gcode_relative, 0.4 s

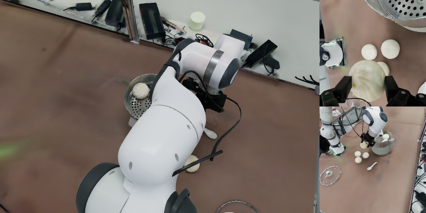R 467 -14 242, -57 3 -82, 82 -6 -58, 57. Camera 253 40 953, 34 13 -93, 34 -94 -1

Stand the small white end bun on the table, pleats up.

G91 G1 X-22.1 Y-32.2 Z-25.5 A0.3 B0.6 C0.7 S19.2
